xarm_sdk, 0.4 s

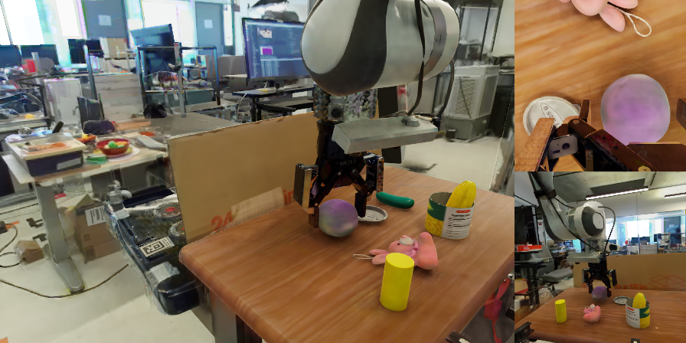R 587 35 24, 0 -1 -100, 25 97 -1, 84. Camera 264 424 285, 77 -55 -33, -59 -81 -2
arm.set_servo_cartesian([587.2, 34.7, 24.0, -179.6, 0.1, 165.5])
arm.set_gripper_position(813)

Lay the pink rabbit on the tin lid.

arm.set_servo_cartesian([581.2, 33.6, 55.4, -179.6, 0.1, 173.3])
arm.set_gripper_position(695)
